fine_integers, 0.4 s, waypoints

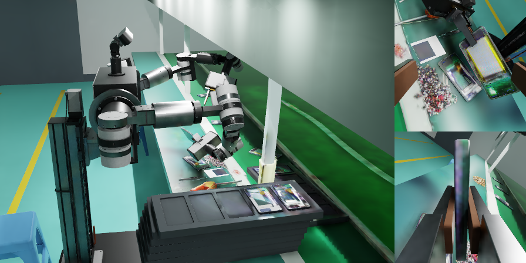R 338 116 145, -23 97 -11, 82 25 52, 8. L 443 217 279, -42 -57 -71, -90 36 24, 74. Camera 84 -1769 878, 13 93 -34, 99 -14 0
33825,11615,14524,-7291,-17416,-13770,757,44255,21703,27947,14311,-18998,2807,7400

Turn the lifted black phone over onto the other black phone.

35113,11129,10439,-270,-22341,-15876,0,44240,21734,27946,14310,-18987,2779,7400
